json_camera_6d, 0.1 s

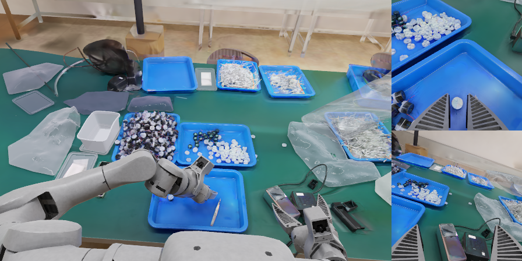R 291 209 791, 4 -33 94, 97 -23 -12, 119. L 54 219 985, 40 30 87, 73 47 -50, 27. Camera 852, 4 -75 -66
{"right": {"position": [0.291, 0.209, 0.791], "rotation": [-0.256, -0.916, -0.308, 0.966, -0.231, -0.117], "gripper": 0.119}, "left": {"position": [0.054, 0.219, 0.985], "rotation": [0.557, -0.830, 0.034, 0.729, 0.469, -0.498], "gripper": 0.027}}

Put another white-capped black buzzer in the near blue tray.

{"right": {"position": [0.291, 0.209, 0.791], "rotation": [-0.256, -0.916, -0.308, 0.966, -0.231, -0.117], "gripper": 0.119}, "left": {"position": [0.051, 0.187, 0.970], "rotation": [0.561, -0.827, 0.031, 0.727, 0.474, -0.496], "gripper": 0.028}}
